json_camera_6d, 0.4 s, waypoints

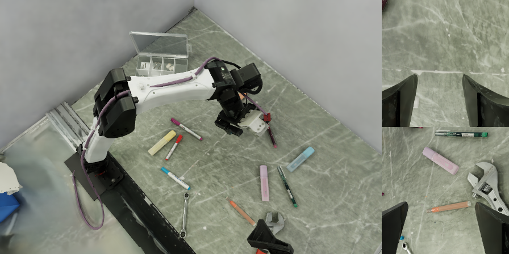R 211 290 543, 51 -53 68, 51 82 26, 89. L 151 -3 691, 46 63 62, -68 70 -21, 58. Camera 748, 0 -31 -95
{"right": {"position": [0.211, 0.290, 0.543], "rotation": [0.694, -0.216, -0.686, 0.512, 0.818, 0.260], "gripper": 0.089}, "left": {"position": [0.151, -0.003, 0.691], "rotation": [0.570, 0.330, -0.753, -0.680, 0.703, -0.207], "gripper": 0.058}}

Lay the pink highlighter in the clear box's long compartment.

{"right": {"position": [0.211, 0.290, 0.543], "rotation": [0.694, -0.216, -0.687, 0.512, 0.818, 0.261], "gripper": 0.089}, "left": {"position": [0.251, 0.141, 0.678], "rotation": [0.318, 0.307, -0.897, -0.878, 0.452, -0.157], "gripper": 0.059}}
